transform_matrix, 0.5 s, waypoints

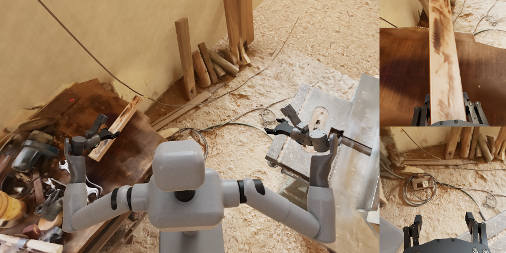R 337 -433 252, 69 35 -63, 53 -84 11, 72. L 434 399 109, 66 -37 -66, -50 -86 -1, 50. Camera -184 -20 1183, 50 -1 -87, -5 -100 -2
right matrix: 0.497 0.528 0.689 0.337 0.408 -0.842 0.352 -0.433 0.766 0.106 -0.634 0.252; gripper: 0.072
left matrix: 0.562 -0.504 0.656 0.434 -0.340 -0.864 -0.372 0.399 0.754 -0.014 -0.657 0.109; gripper: 0.050

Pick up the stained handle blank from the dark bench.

right matrix: 0.495 0.529 0.689 0.337 0.408 -0.842 0.353 -0.433 0.767 0.106 -0.633 0.252
left matrix: 0.541 -0.504 0.673 0.438 -0.344 -0.863 -0.370 0.399 0.768 -0.031 -0.640 0.119; gripper: 0.009
